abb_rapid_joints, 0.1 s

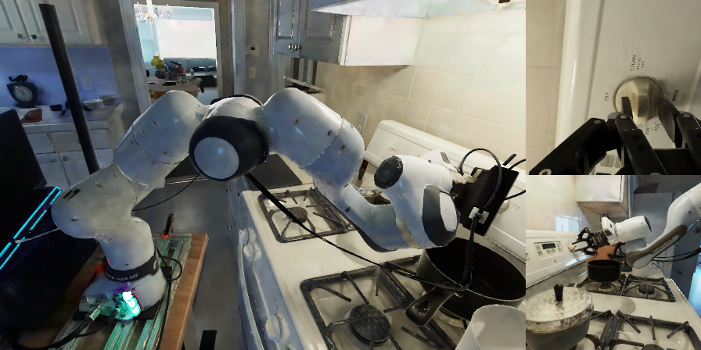R joints -14 45 5 -80 -60 204 -52, 886 12 190, 91 22 -34, -28 -27 -92, 32. Camera 322 -502 532, 2 88 -47, 100 -2 1
MoveAbsJ [-13.5,45.2,5.1,-79.6,-59.7,203.9,-52.4], vmax, fine, tool0;
g_MoveTo 31.7;

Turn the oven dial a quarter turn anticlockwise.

MoveAbsJ [-12.1,43.2,2.9,-82.6,-57.5,205.3,-53.4], vmax, fine, tool0;
